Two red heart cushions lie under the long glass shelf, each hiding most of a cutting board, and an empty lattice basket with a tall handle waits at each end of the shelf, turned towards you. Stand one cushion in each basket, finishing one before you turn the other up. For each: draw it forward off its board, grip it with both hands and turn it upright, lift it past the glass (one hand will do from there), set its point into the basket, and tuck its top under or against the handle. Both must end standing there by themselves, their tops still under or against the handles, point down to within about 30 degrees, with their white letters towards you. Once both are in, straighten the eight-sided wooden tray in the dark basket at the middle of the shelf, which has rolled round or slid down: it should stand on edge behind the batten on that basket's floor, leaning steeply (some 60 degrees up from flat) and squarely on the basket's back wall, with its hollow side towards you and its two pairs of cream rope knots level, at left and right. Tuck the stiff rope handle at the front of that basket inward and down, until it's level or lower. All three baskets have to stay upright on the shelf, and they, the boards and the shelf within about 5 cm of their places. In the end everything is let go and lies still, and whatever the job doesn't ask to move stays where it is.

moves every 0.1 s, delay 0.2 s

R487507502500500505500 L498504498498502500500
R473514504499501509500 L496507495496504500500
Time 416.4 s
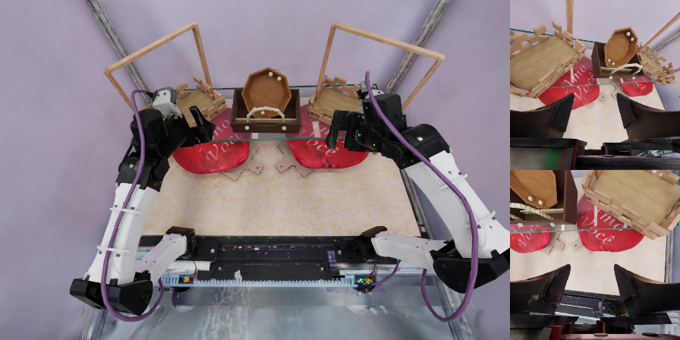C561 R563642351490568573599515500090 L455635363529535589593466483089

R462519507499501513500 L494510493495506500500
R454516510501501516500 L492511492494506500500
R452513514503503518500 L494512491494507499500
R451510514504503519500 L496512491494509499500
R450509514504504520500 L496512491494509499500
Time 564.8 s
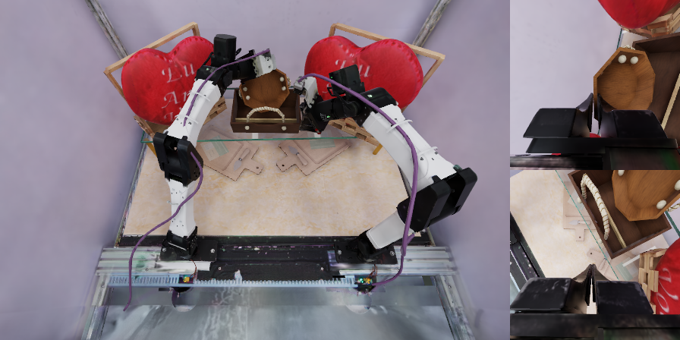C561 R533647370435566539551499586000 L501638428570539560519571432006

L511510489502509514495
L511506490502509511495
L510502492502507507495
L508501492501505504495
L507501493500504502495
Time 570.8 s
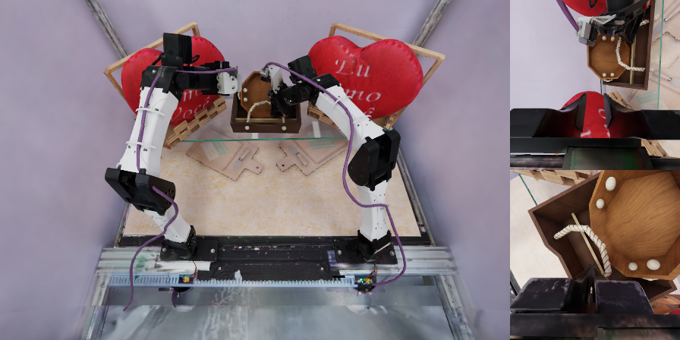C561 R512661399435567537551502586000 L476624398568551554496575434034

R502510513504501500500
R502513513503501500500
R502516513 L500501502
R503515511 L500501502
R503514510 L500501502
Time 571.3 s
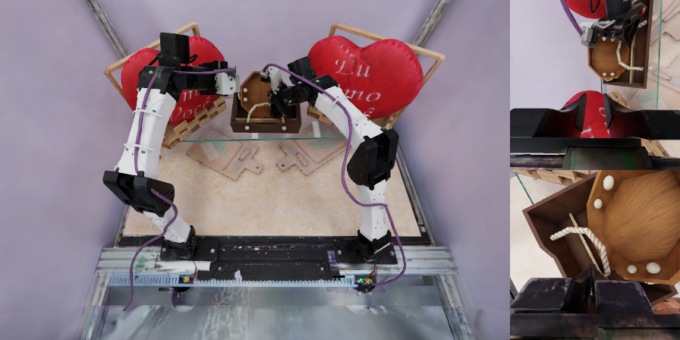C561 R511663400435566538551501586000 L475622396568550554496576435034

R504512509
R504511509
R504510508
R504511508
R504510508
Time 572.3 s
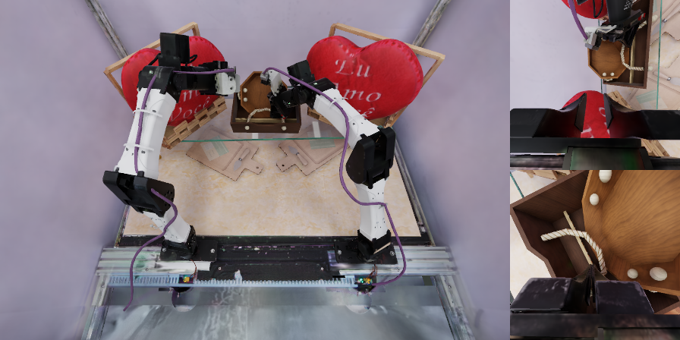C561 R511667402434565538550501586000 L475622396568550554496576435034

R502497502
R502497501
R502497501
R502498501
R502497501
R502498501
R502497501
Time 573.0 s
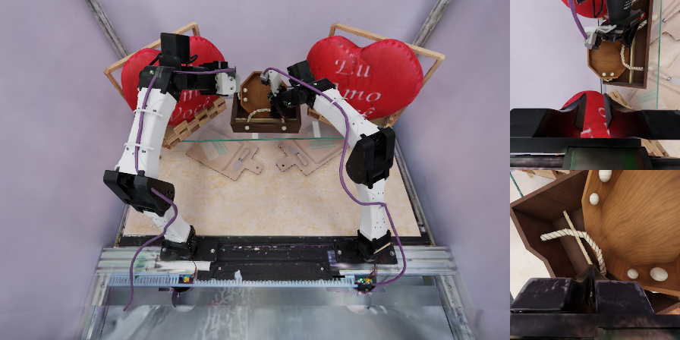C561 R511667403434565538550501586000 L475623397568550553496576435034

R502498501
R503483500 L500499500500499500540
R504468498 L500499500500499500540
R504454497 L500499500500499500540
R506453484 L500499500500499500517
R506467467495496500500 L500499500500499500512
R507484456490495498500
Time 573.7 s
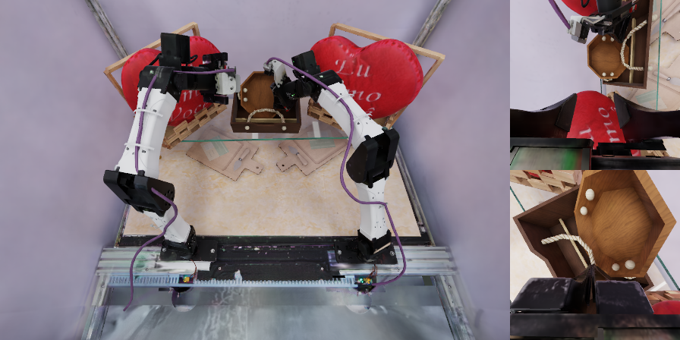C561 R515655406437562546555494583000 L475623397568550553496575435081

R505485459491495499500
R505476461495495501500
R504475463496495502500
R504477464496495502500 L501498500
R502480467496495503500 L501498500
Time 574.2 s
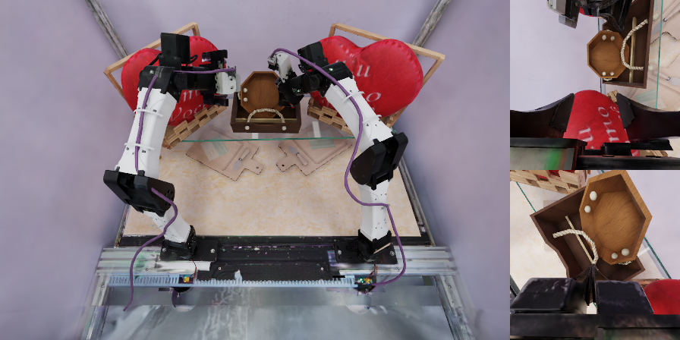C561 R519650400439566544555495583000 L475623397567551554496575434088

R500485469496495502500 L501498499
R499489470495495502500
R497489472495495502500
R497489473496495502500
R497489473496495503500
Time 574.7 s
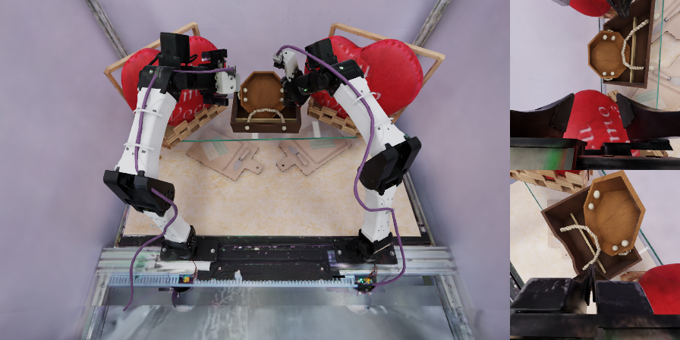C561 R522645395439565545555495583000 L475623397567550554496575435088

R498489473496495503500
R496489476496495503500
R494490479496495503500
R493492479496494503500
R492493480496494503500
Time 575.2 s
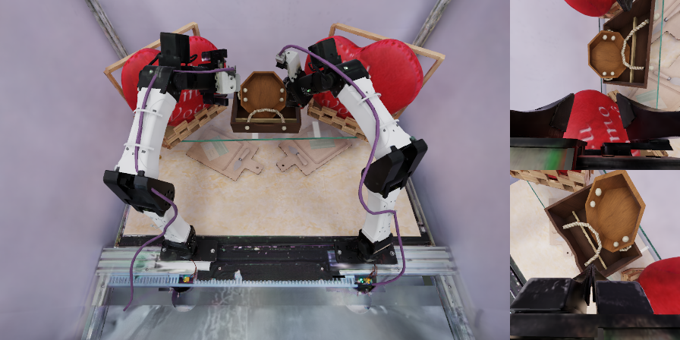C561 R524643393439566545555495583000 L475623397567550554496575435088

R492492480496494503500
R492492480496494503500
R492492482497495503500
R493490486499496503500
R495491492500497503500
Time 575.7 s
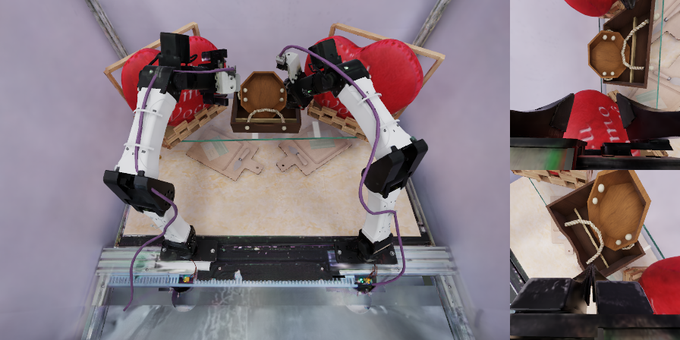C561 R524644391439567542554497584000 L475623397567550554496575435088

R495494495
R495500499
R497503501
R497503502
R498502503
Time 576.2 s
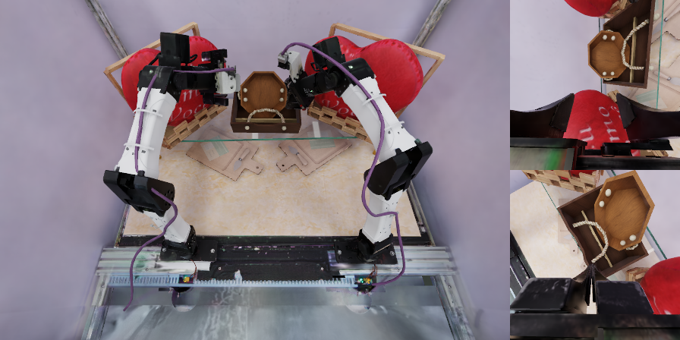C561 R523641388435565540552500586000 L475623397567550554496575435088

R499502503
R499502503
R500504503
R500505503
R500505503
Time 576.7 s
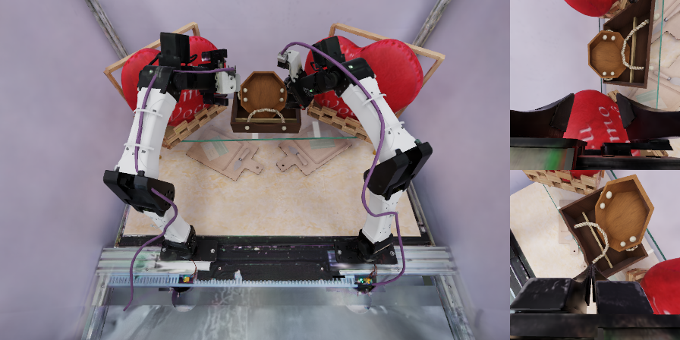C561 R523640388435565540551499586000 L475623397567550554496575435088

R500505502
R500505502499501499540
R500504502499501499540
R500503501500501499540
R501501501500501499540
R501500500500500500540
R501499500500500500534
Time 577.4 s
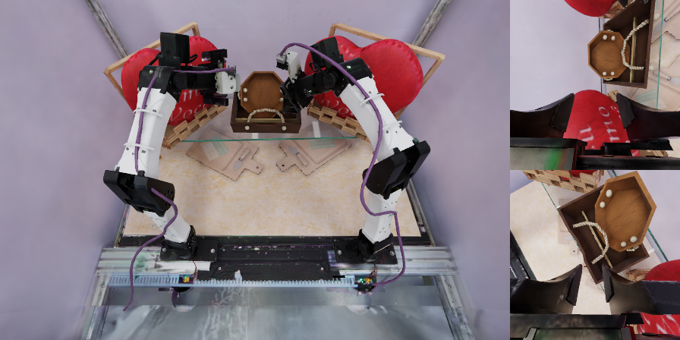C561 R522641389435565539552500586048 L475623397567550554496575435088

R501499500500500500512
R501500500500500500506
hold
hold
hold
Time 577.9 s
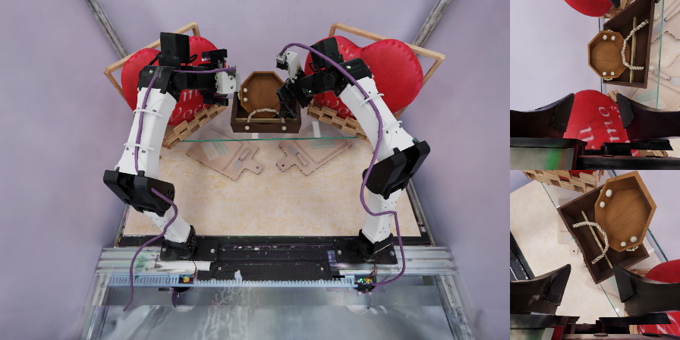C561 R522641389435566539552499586088 L475623397567550554496575435088

hold
hold
hold
hold
hold
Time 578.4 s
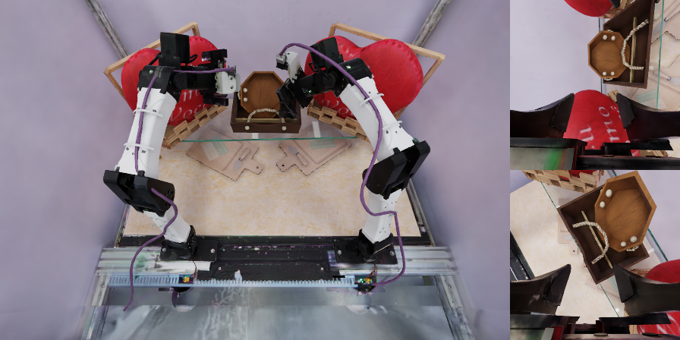C561 R522641389435566539552499586088 L475623397567550554496575435088

hold
hold
hold
hold
hold
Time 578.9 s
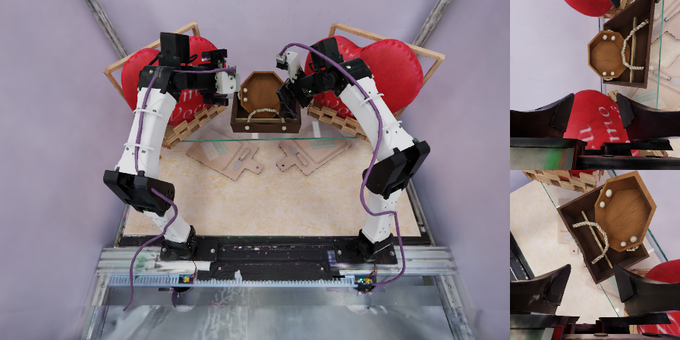C561 R522641389435566539552499586088 L475623397567550554496575435088

done
